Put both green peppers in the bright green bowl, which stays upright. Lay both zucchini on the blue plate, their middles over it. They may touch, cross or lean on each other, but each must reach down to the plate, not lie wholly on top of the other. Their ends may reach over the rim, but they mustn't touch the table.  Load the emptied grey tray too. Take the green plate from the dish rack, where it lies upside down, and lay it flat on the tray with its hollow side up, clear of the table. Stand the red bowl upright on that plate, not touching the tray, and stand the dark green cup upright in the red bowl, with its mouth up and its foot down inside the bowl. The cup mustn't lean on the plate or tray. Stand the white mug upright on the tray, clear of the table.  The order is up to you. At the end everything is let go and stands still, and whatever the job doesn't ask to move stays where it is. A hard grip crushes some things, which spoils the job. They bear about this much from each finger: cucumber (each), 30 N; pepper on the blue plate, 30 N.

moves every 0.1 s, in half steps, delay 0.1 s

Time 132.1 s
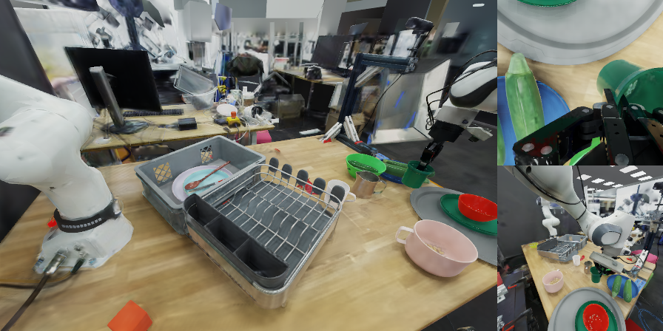C533 R660601398481597487421477444006e676475305

R499506504
R499506504
R499504504
R501502504
R502500506
R502498506
R502498506
R501498504
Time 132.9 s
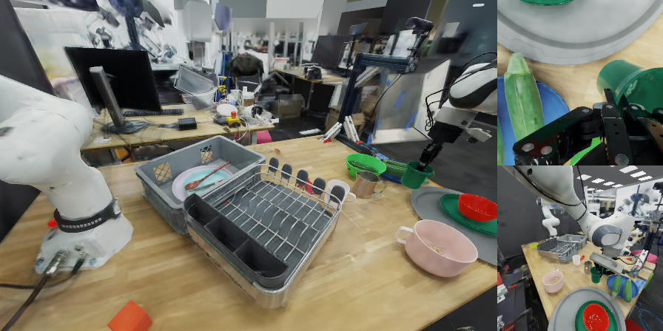C533 R660602399481597487420477444006e676475305

hold
hold
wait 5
R523486486
R541474473
R566472458
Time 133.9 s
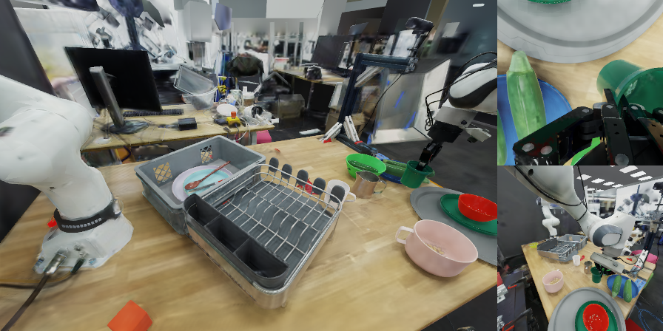C533 R661602399481597487420477444006e677475304

R582470444
R584474432497500499493
R584478424
R578480420
R574480421
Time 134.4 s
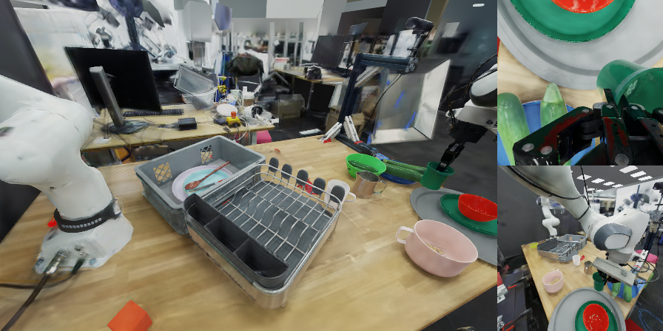C533 R678599393482598487420478444006e680472300

R574480421497498499493
R574480421
R573480424
R573486424
R573490424499498498493
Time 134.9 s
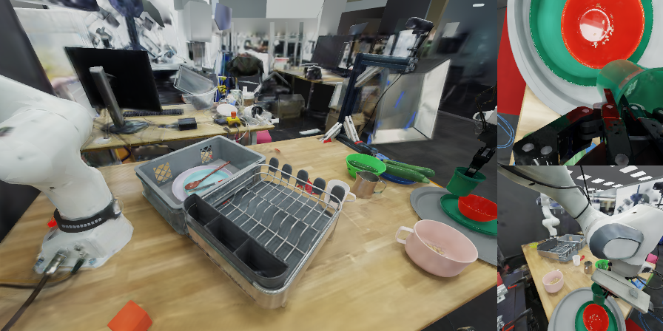C533 R694598383483598486420478444006e684469295

R557492433
R541516443
R528534454
R514534468
R505542477
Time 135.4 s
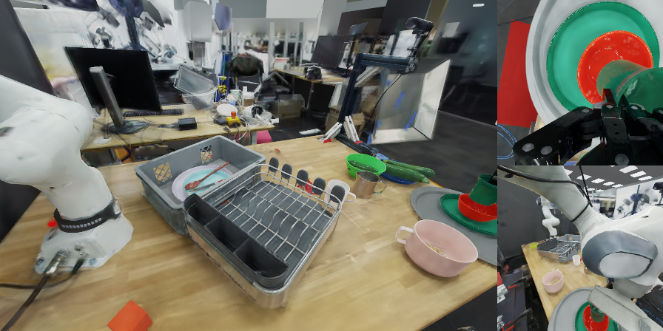C533 R704601375484597484420477444006e686468292

R500546487
R499546492
R499544492
R500534494
R501528496
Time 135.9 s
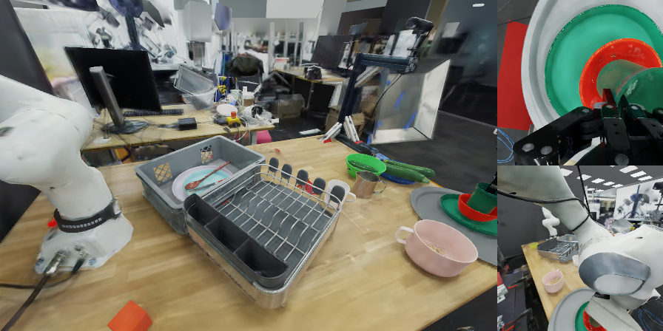C533 R704608374482597484420476445006e688470294

R501524496
R501524497
R503524497
R503526497
R503520497
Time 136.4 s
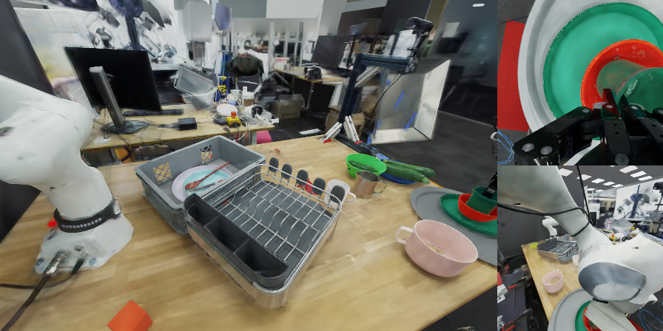C533 R703612374482597484420476445006e689472295

R504514499
R504508499
R504506499
R504504499
R504504499
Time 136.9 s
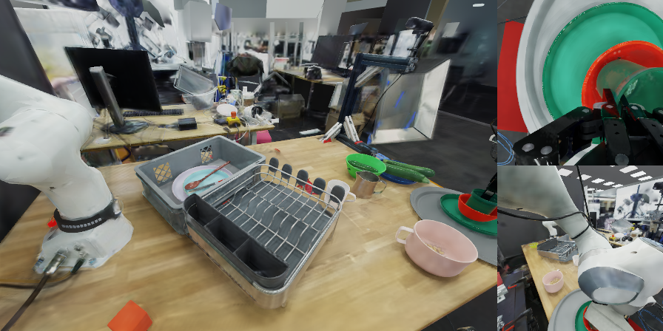C533 R703613374482597484420477444006e689473296

R501504497
R499504496
R498502494
R498500494
hold
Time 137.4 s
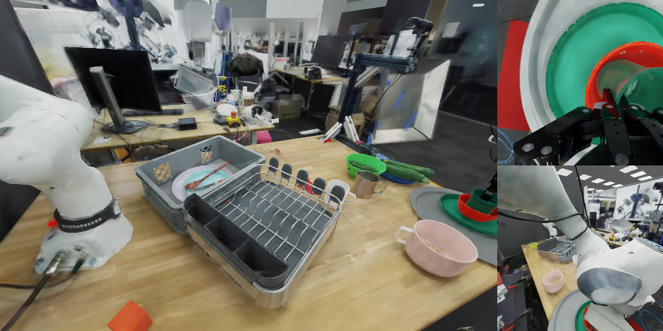C533 R704614374484598485421478443006e689473296

hold
hold
hold
hold
hold
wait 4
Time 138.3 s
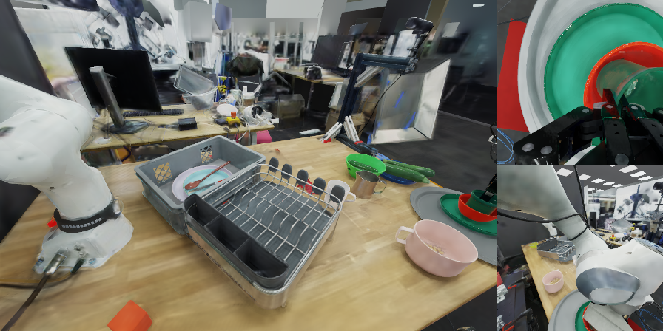C533 R704613373484598485420479443006e689472295

hold
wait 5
R498500501498500501514
R498500501498500501513
R498500501498500501513
hold
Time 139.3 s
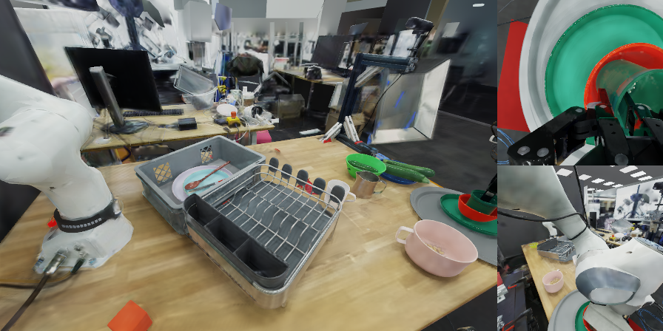C533 R704613373484598485420479443019e689472295

hold
hold
hold
hold
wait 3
R505472509
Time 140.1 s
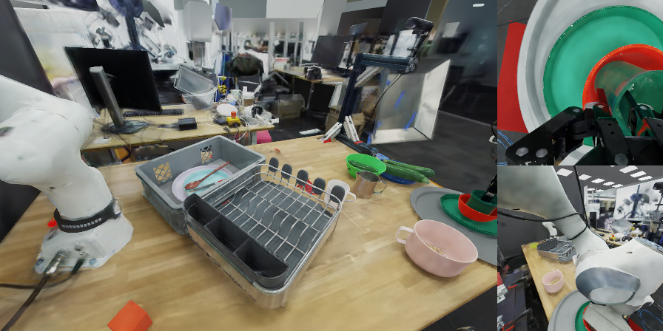C533 R703613373484597485420478444019e688472295

R509446514
R504424518
R495410517502500499500
R463424515
R431444514504502501500
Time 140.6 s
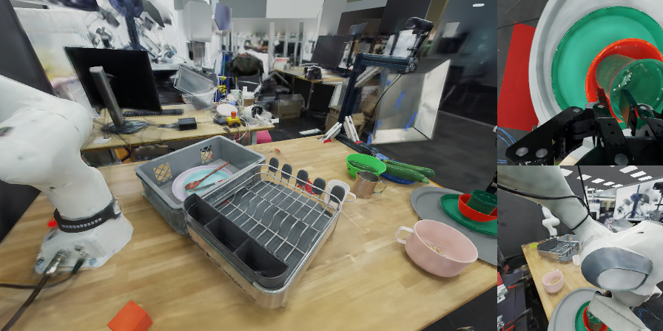C533 R704602376486598484421479443019e686469293

R419466509
R403484502505502502514
R400494499504502501514
R398496500506502500511
R426498501507504502500
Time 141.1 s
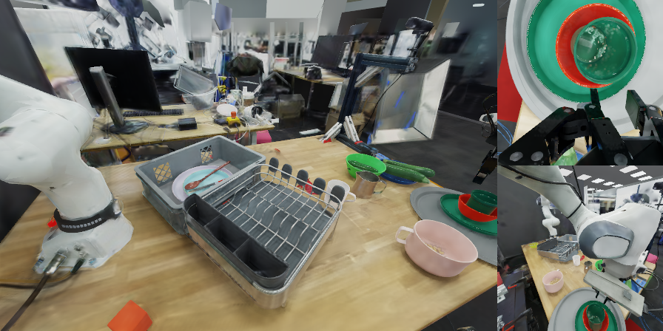C533 R689598379487598484421480442033e680464293

R424498501509504501500
R423498504509504501500
R411498506509504501500
R427498504509504501500
R424496506509504501500
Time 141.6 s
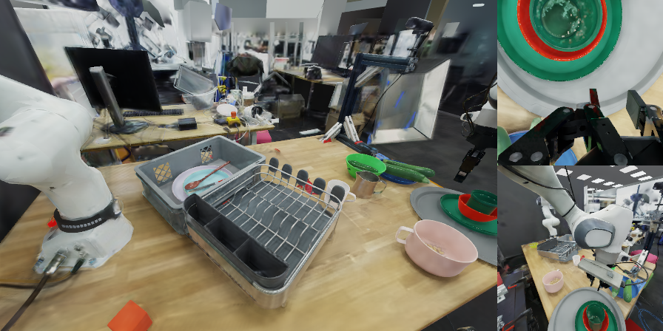C533 R674597380489598485421482442033e674463293

R422496506509504501500
R410496508509504501500
R428496506509504501500
R424496506509504501500
R422496506509504501500
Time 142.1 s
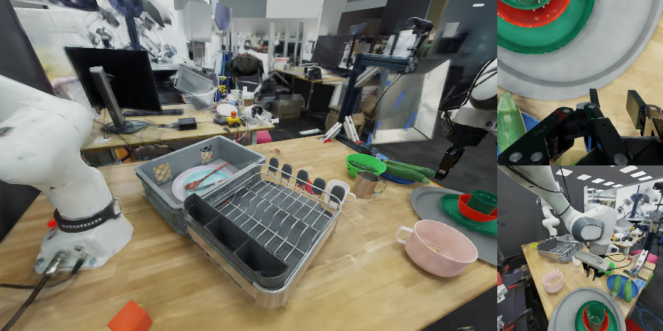C533 R660596382490599486421484441033e669462294

R413496507509504501500
R432498505509502501500
R427498504509502501500
R425498505509502501500
R414498509509504501500
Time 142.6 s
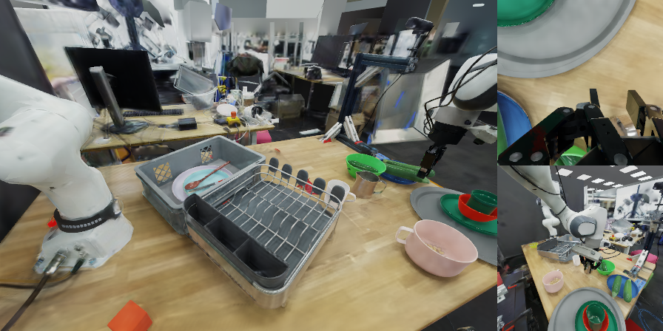C533 R646596383491599488420486441033e664461295

R432498507509502501500
R429498508509502501500
R427498511508502499500
R418496514508502499500
R435498514508502499500
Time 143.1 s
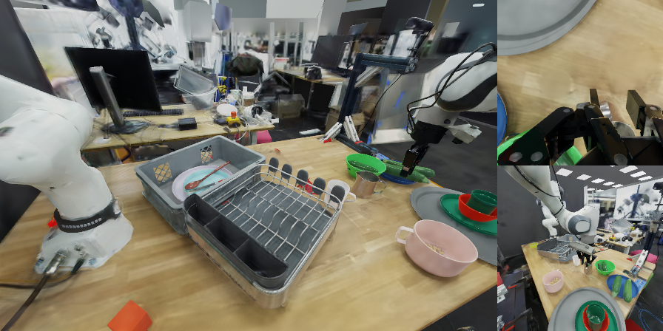C533 R631595384492599489420487442033e659461296

R430498518508502499500
R427498521508502499500
R418500525508502499500
R436502524507500502500
R430506524506500500500
